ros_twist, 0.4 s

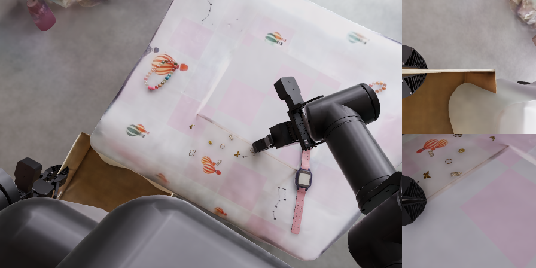R 334 -52 14, -38 37 -85, 62 -59 -53, 0. L 29 407 -61, 57 0 -82, 0 -100 0, 3. Camera 150 25 981, 15 8 -99, 46 -89 0

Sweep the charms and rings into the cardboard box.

right_twist: {linear: {x: -0.047, y: 0.046, z: -0.001}, angular: {x: 0.00, y: 0.00, z: 0.00}}
right_gripper: {position: 0.000}
left_twist: {linear: {x: 0.000, y: 0.000, z: 0.000}, angular: {x: 0.00, y: 0.00, z: 0.00}}
left_gripper: {position: 0.000}
